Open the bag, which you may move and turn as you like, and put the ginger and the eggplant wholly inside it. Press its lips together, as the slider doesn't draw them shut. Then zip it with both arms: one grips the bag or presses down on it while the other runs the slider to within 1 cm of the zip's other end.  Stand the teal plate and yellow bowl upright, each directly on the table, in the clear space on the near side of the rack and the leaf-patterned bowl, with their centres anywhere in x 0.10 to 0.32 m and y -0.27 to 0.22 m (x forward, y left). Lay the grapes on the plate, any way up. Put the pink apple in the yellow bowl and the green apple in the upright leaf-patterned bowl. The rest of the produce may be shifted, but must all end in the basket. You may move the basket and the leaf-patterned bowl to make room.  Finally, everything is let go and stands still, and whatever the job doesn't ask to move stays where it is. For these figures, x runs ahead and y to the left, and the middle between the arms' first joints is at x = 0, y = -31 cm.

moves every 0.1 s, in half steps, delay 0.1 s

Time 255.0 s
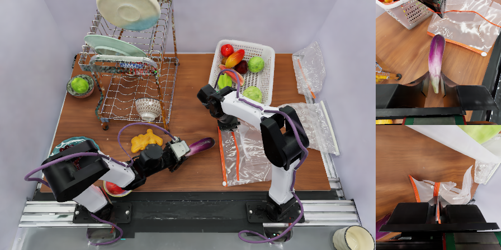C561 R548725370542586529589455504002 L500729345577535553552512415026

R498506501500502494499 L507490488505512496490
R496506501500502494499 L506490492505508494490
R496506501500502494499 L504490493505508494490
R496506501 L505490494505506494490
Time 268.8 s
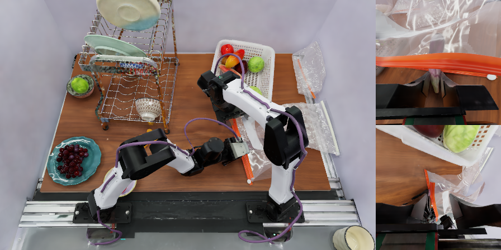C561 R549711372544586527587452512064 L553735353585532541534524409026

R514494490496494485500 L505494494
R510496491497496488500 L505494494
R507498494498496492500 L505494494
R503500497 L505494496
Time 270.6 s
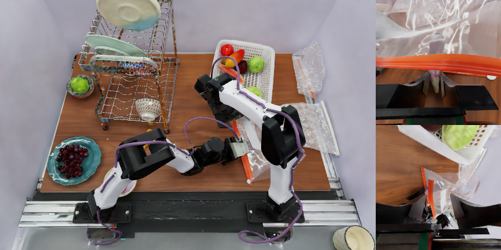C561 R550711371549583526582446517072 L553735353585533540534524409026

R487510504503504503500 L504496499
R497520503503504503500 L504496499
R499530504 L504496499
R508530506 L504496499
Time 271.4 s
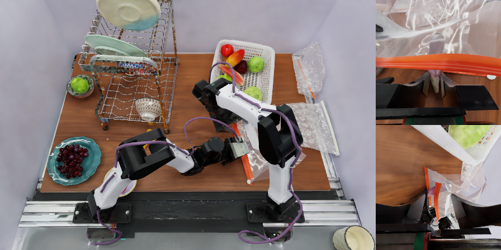C561 R550716370550583525582445518074 L553735352585533540533524409026

R516498512506502505500 L502496501
R518498511506502505500 L501496502
R520498511506502505500 L501496502
R514490513506502507500 L501496502
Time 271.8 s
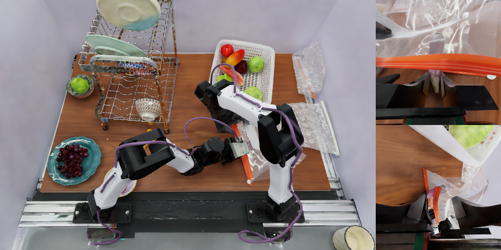C561 R552719370551583524581445519074 L553735352585533540533524409026

R510484512508504506500 L502496501
R505482511508502506500 L501496502
R505482509508502506500 L501496502
R505482509508502506500 L501496502
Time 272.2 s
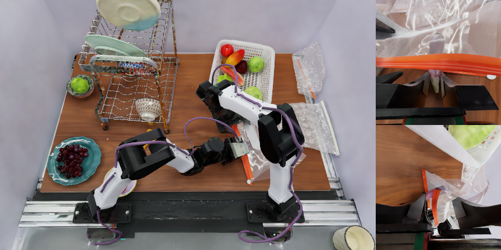C561 R553719370551583524581445519074 L553735352585533540533524409026

R505482509508504506500 L501496502
R504482507506504505500 L502496501
R504488505505502503500 L501496502
R501494502
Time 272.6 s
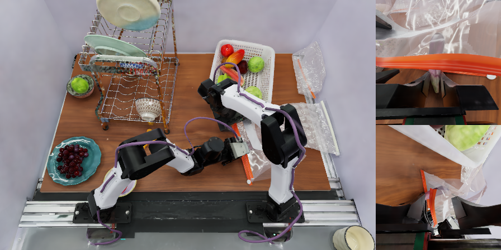C561 R553717371549583526583446516074 L553735352585533540533524409026

L501496502
L502496501
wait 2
R502496501 L501496502
R507494502
R511490503500500500495
R516486504500500500495
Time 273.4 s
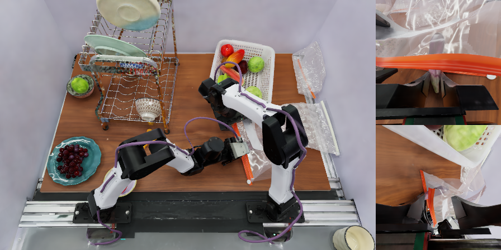C561 R553717371549583526583446516074 L553735352585533540533524409026

R518484503500500500484
R518484503500500500487
R517486501498500501480
R517486501498500501488
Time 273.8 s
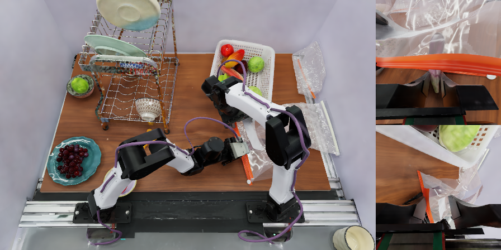C561 R555715372549583527583447515056 L553735352585533540533524409026

R519488501498500499480
R517486501498500499488
R517486501498500501480
R517484501498500501488
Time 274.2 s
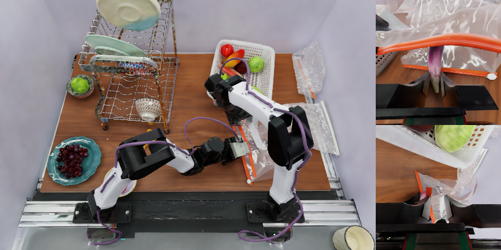C561 R558714373549583527583447515032 L553735352586533540533524409026

R513484500500500500480
R508488500498498501488
R504492499498498501491
R504494499 L498504501
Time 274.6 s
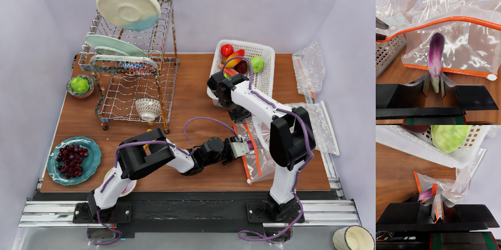C561 R559712373548583527583447515013 L553735352586532540533524409026

R504494499 L498504501
R503494497 L498504501
R504494499498500501488 L500504500
R502494499500500500488 L499504498
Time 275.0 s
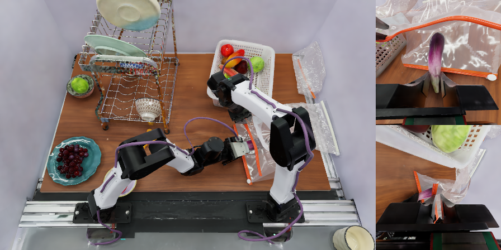C561 R559712373548584527584447516007 L553734352586532540534524409026

R504494499499500498494 L498506499
R504494499 L498506499
R504494499 L496506501
R504494499 L498506501
R504494499 L498506501
R504494499 L498506499
R504494499 L498506499
R504494499 L498506499
R504494499 L498506499
R504494499 L498506499
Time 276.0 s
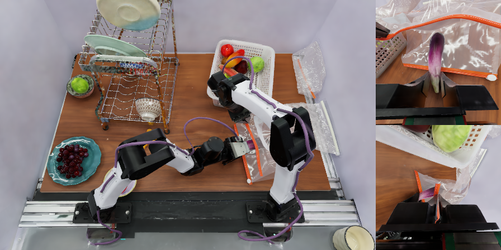C561 R559712373548584526584448516002 L553734353586531540534524409026

R502496499 L498508499
R504496499 L498508499
L498508499
L498508499
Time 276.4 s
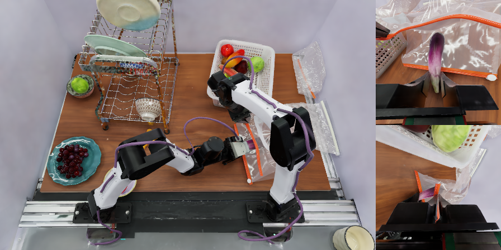C561 R559712373548584526584447516002 L553734353586531540534524409026

L498508499
L498508499
L498508499
R509502502 L495508497
R513506502500500500499 L491508498
R520510503 L489508497
R524516505501500502499 L489510497
R529520506 L486512494
R531524507499498502499 L484514494
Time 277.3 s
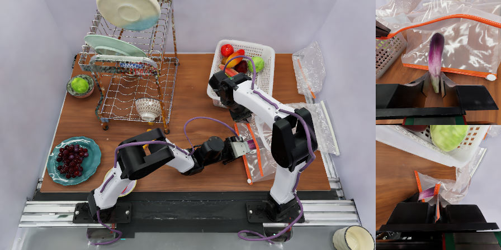C561 R560712372546585526585449515002 L554734352587531539533525409026

R528524511 L482512495
R531526512 L482512495
R532528511 L478514496
R532528511498498494499 L478514496
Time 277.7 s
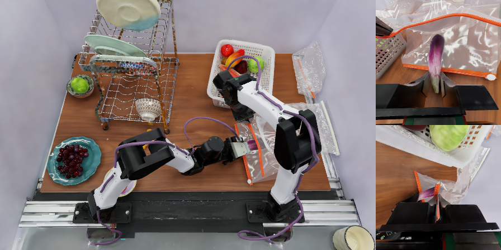C561 R561712373544586526586452515002 L554733352587531539532525409026

R535528513 L476512497
R537528512498500494499 L476512497
R537528512498500494499 L474514497
R537526512500500492500 L475514499497496503490
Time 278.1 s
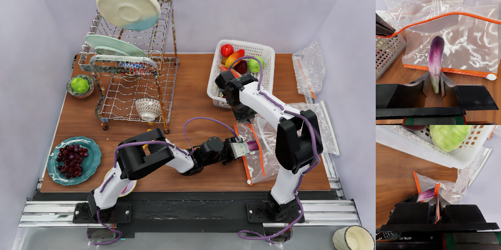C561 R562713373542587526587453516002 L554733352587531538532525408026

R535526513499500490500 L475514499497496505490
R535526513499500490500 L477516498497496505490
R534528511499500490500 L477516498497496505490
R534528511499500490500 L475516499497496505490
R534528511497500488499 L475516499497496505490
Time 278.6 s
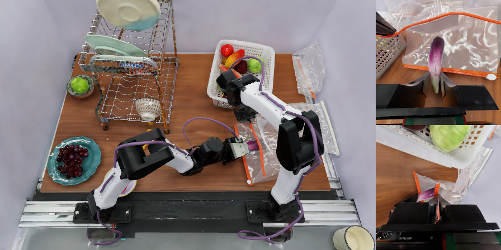C561 R562713373541587527588454516002 L554733352587530538532525408026

R534526511497500488500 L475516499497496505490
R534528511497500488499 L475516499497496505490
R535528513499500488500 L477516498497496505490
R535528513499500488500 L477516498497496505490
R535528513499500488500 L477516498497496505490
R534526511497500488500 L477516500497496505490
R534526511497500488500 L477516500497496505490
R500500500500500500500 L500500500500500500490
R500500500
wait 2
R501504502
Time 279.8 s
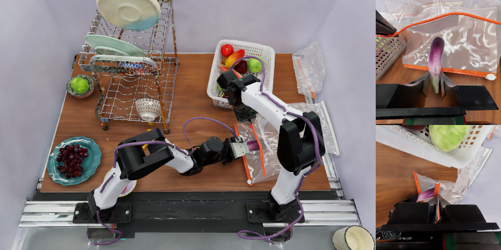C561 R562712373541587527588454516002 L554733352587530538532525408026

R501506502 L498504501
R501506502 L498504501
R499504502498502499500 L498500499495498504490
R499502502495502497500 L498496499489498505490
R497500505493504496500 L495494497485496506490
R495502506490504495500 L497492497481496508490
R493506506490504493500 L493500496478496509490
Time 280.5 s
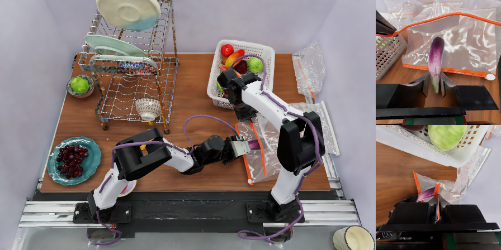C561 R563711373541587526587454516001 L554731351587532538532523408026

R493510506490504493500 L493504496476496509490
R495510504493504496500 L493506496481496508490
R495512504495502497500 L494510495485498506490
R496514501 L501512496489500505490
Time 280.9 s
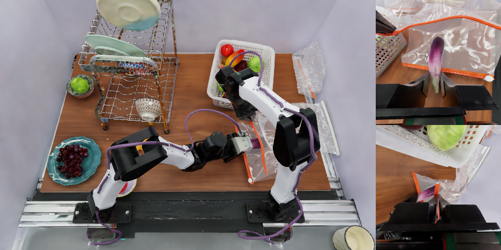C561 R562710373543587522587453516001 L553729352585537538534518407026

R496516501 L508512500492500502490
R494516502 L513510502492500502490
R494514502 L517512501494500502490
R494514502 L515512502
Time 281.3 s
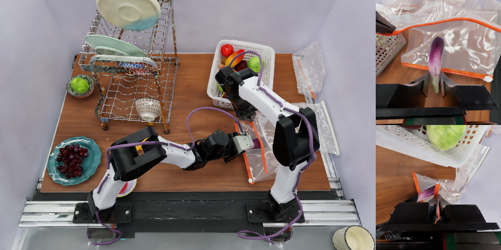C561 R562710373544587522586452516001 L554729352584539537534516407026

R494512500 L520510505
R494508500 L522508504
R494506500 L522506504
R493506498 L524506505
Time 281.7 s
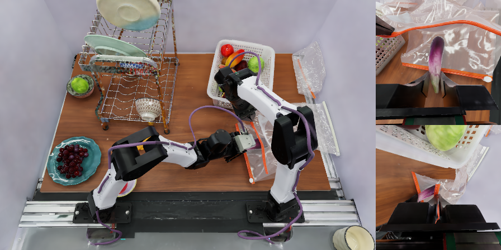C561 R563711374546586521585450516001 L555730352583541537534515407026

R491506498 L527506507
R491504498 L527504507
R493506498 L522504504
R493506498 L518502503
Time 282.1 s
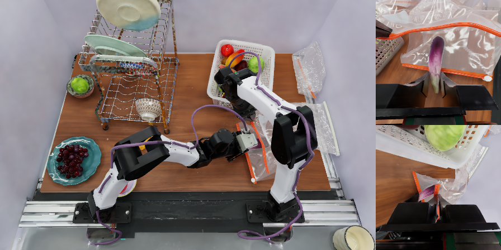C561 R563711374547586521585450516001 L556731353583542537534515407026

R493506498 L516500504
R491504498 L516500504
R491504498 L516500504
R493504498 L516498504
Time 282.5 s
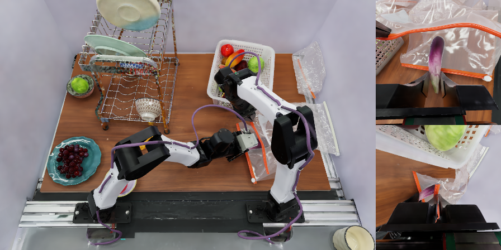C561 R563711374546586521585450516002 L557731353583542537534515407026

R496504499 L511496503
R496502499 L509494502
L506494500
L504494499
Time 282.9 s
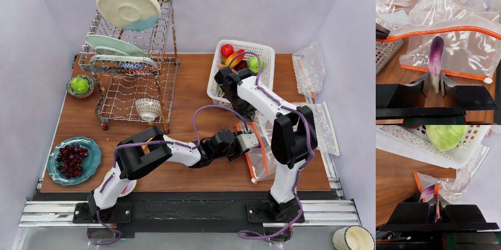C561 R563711374546587521586451516002 L558732354583541537534514407026

L504492499
L504492499
L504492499
L504492499
L504492499
L504494499
L504492499
R502500499500502500516 L504492499
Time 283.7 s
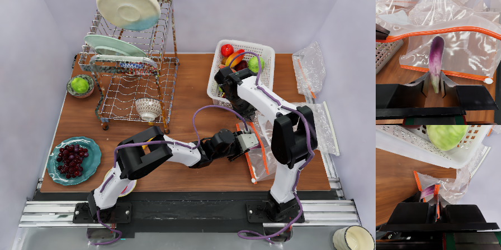C561 R563711373545587520586451517002 L558732354583541537534514407026

R502500499500502500516 L502494499
R502500501501502498514 L502494499
R507496504503500495500 L502494499
R507496504502500493500 L502492499
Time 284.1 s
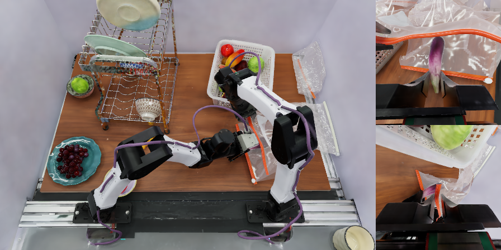C561 R561712373543588519587454517017 L558732354583541537534514407026

R507496504502500493500 L502494499
R507496504502500493500 L502494499
R512502507503500495500 L502494499
R514510506 L502494499
R516518506 L502494499
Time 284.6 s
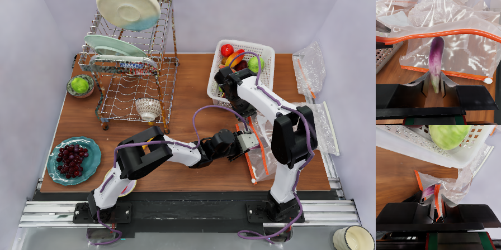C561 R562712373544588519587453517017 L558732354583541537534514407026

R514520506 L502494501
R512516511 L502494499
R513514515 L502494499
R515514514 L502494501
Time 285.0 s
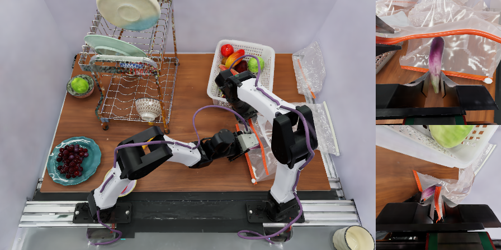C561 R563715372545587518586452517017 L558732353583541537534514407026

R514516513 L502494501
R512510511 L501496502
R508504512 L501496502
R505502511 L501496502
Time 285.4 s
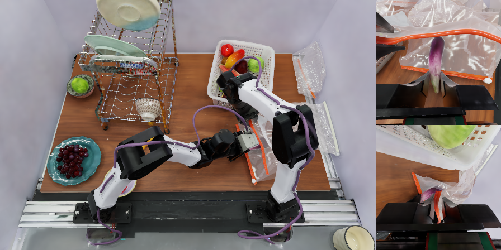C561 R564717373545587518586452516017 L558732353584541537534514407026

R505500511 L501496502
R505500509 L501496502
R507500508 L501496502
R506500507 L501496502
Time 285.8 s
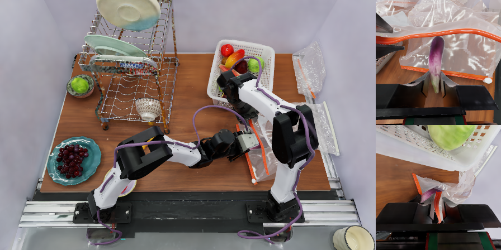C561 R564717373545587519586452517017 L558732353584541537534514407026

R504500505 L501496502
L501496502
hold
hold
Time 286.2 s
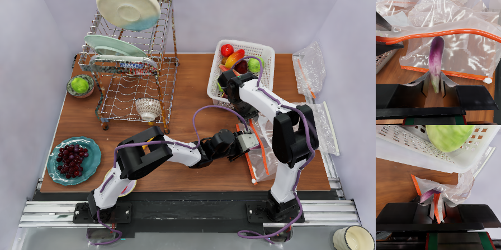C561 R565717374545587520586452517017 L558732353584541537534514407026

hold
hold
R499500498500500500484
R499500498500500500484
R499500498500500500491
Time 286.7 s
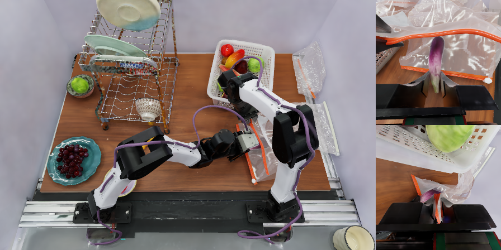C561 R566717374546587520585451517006 L558732353584540537534514407026

R491502498
R491502498
R491502498
R491502498
R493502498
R494502500
R494502500
R494500500
R494500500
R496500499
R496500499
R496500499
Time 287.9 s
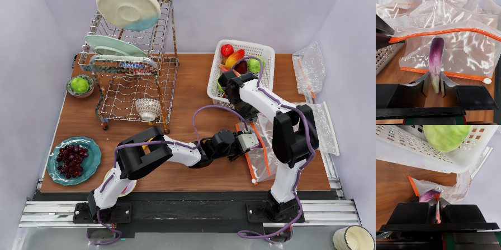C561 R566717374546586520585450517002 L558731353584540537534514407026

hold
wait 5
R493496498 L494502500499502498490
R489494497501502502499 L489506499501504496490
R484490496501504502499 L480514497504504491490
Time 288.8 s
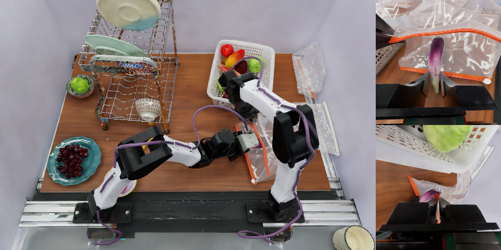C561 R566717374546586520585451516002 L558731353584540537534514407026

R478484496501506502499 L475520493506506484490
R474480497501506504499 L469528493506508479490
R474476497 L466536489506510479490
R478478496496506501499 L464542485503512482490
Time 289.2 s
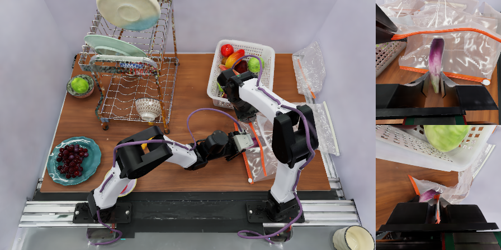C561 R564715374545587520587452512002 L555731355587530538535515408026

R480480495496506501499 L461552482502514485490
R481486493494506502499 L459558481498514492490
R483490490494506502499 L454566478496514499490
R482492489494506502499 L453568474493514506490
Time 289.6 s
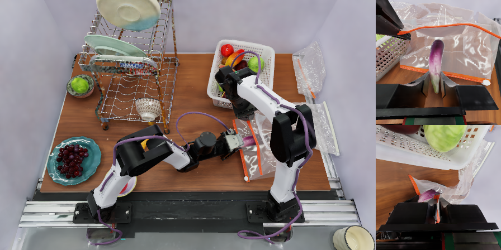C561 R562712374545587519588453508002 L552728355592518536533515407026

R484494488494504502499 L450570473493514510490
R486496487494504502499 L448572473491514513490
R488496489494502500499 L450570473490512515490
R491494490493500498499 L455568474490510517490
